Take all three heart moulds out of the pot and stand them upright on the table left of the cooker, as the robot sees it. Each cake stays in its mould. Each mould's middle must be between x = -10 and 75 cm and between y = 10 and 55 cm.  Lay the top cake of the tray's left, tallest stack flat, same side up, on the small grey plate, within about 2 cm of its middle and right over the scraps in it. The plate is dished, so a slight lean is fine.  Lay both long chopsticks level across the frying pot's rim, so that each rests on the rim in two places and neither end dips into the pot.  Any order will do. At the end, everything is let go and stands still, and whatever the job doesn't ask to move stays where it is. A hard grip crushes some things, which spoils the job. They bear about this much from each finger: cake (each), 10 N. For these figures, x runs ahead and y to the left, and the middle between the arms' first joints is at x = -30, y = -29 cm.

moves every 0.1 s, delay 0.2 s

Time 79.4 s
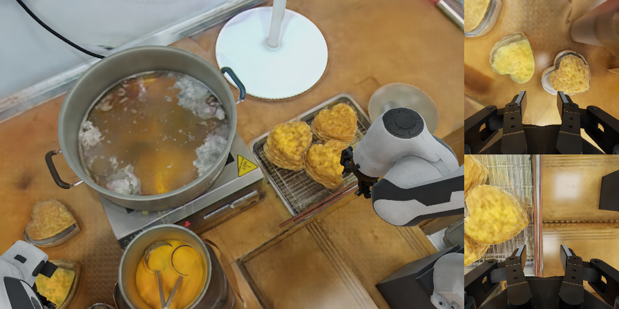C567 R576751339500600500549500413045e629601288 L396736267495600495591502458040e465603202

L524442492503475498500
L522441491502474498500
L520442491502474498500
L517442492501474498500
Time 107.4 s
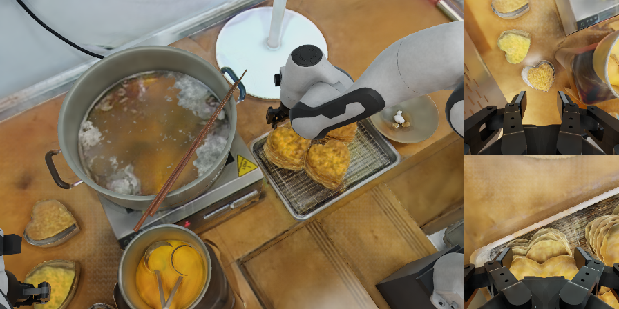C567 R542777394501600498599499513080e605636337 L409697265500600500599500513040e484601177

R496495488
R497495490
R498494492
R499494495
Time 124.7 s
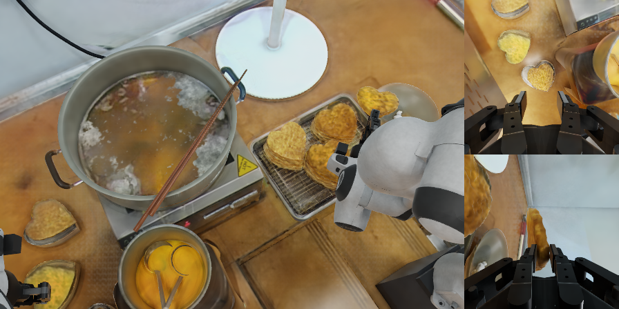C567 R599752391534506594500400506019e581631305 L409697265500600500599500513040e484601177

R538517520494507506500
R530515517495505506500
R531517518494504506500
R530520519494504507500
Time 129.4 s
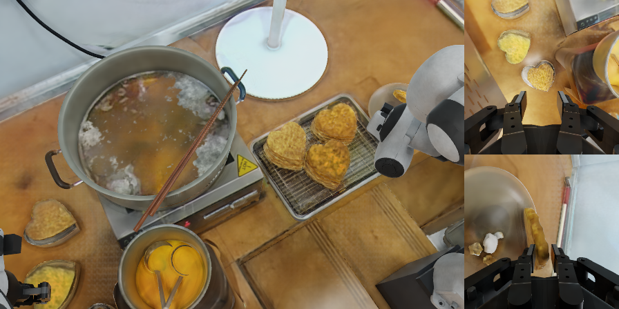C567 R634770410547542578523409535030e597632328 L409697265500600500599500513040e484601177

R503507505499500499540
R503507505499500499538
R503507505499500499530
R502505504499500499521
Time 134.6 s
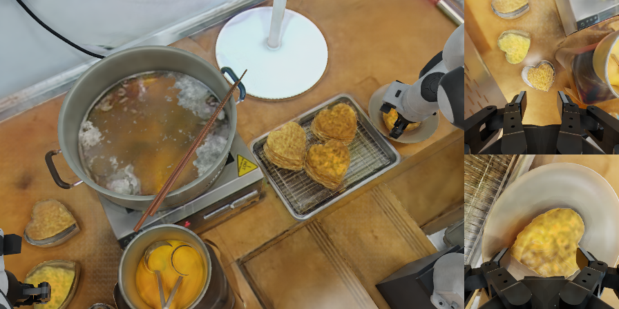C567 R631785403515596525550471581085e610640343 L409697265500600500599500513040e484601177

R494481493503500498500
R492469489506500496500
R490460487508500495500
R488446484513500493500
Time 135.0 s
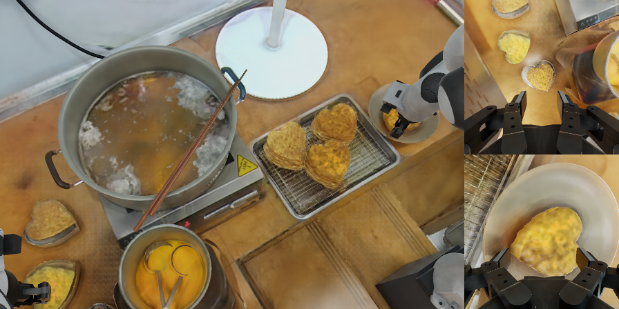C567 R631783403517595527549468581085e609637341 L409697265500600500599500513040e484601177

R486436480517501491500
R486433479518502491500
R484435477518502492500
R488457482513502496500e486473440
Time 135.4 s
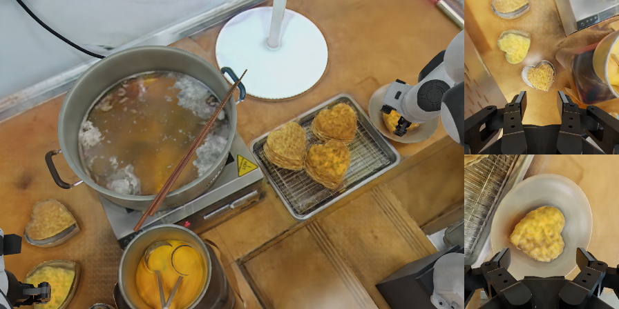C567 R629768400525589538544455578085e603627327 L409697265500600500599500513040e484601177

R494477488507502498500e497484466
R500492494503503500500
R505496500
R504497503
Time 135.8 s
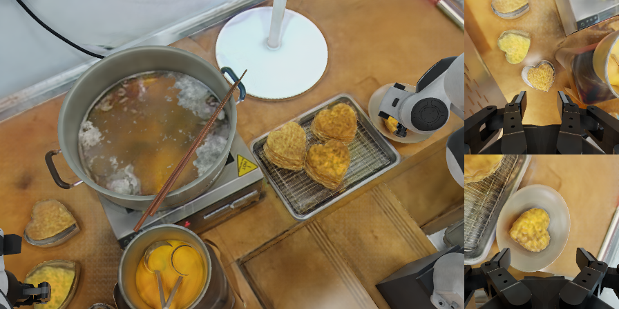C567 R624755395530582549541443571085e597619309 L409697265500600500599500513040e484601177

R501497505
R498498504
R498498503
R498499503
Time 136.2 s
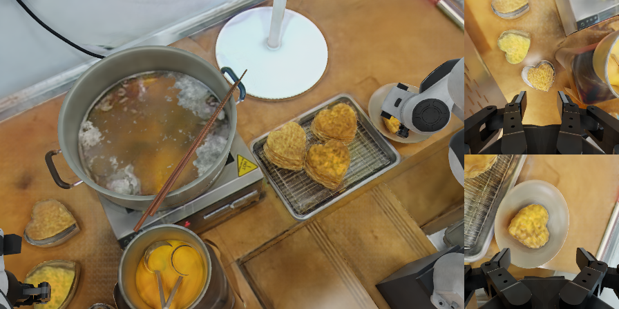C567 R626755395531582549543443570085e597619308 L409697265500600500599500513040e484601177

R499500502
R500500502
R500500502
hold
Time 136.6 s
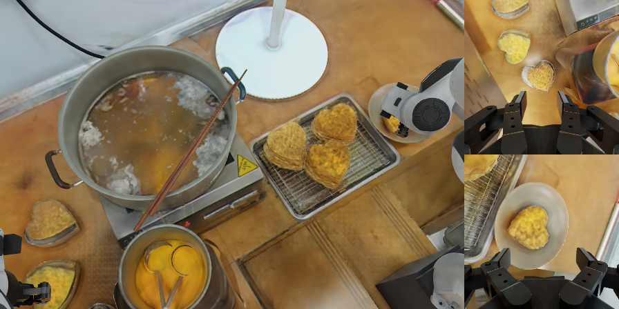C567 R625754395530582549543443570085e598618308 L409697265500600500599500513040e484601177

hold
hold
hold
hold
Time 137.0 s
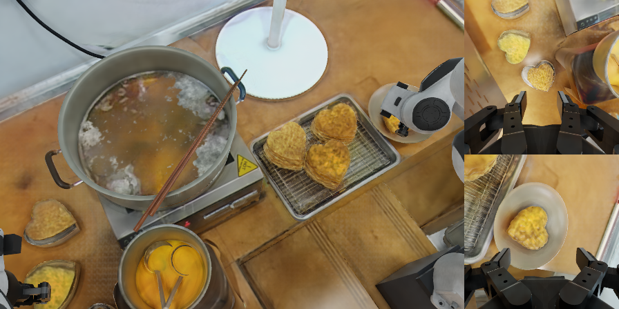C567 R625754395530582549543442570085e598618308 L409697265500600500599500513040e484601177

hold
hold
hold
hold
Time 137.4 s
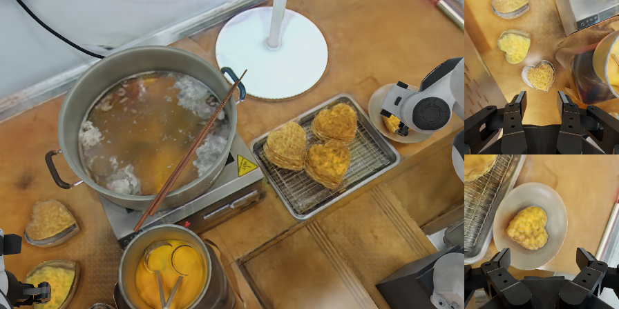C567 R625754395530582549543442570085e598618308 L409697265500600500599500513040e484601177

hold
hold
hold
hold
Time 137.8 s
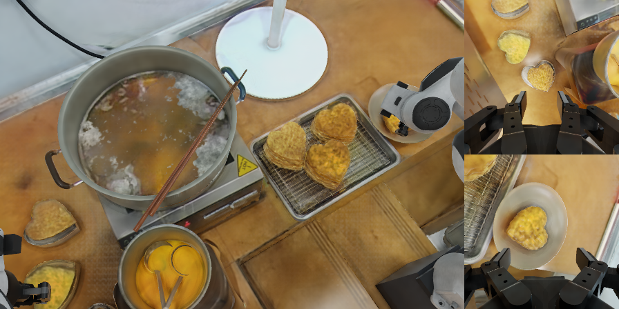C567 R625754395530582549543442570085e598618308 L409697265500600500599500513040e484601177

done
